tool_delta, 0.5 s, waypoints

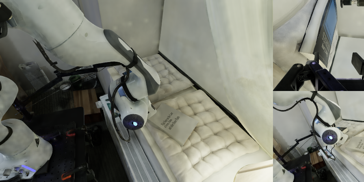R 26 531 569, 12 37 92, 6 -93 36, 59. Camera 688, 0 70 71, 100 0 0

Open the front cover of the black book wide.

R567493559486498500501
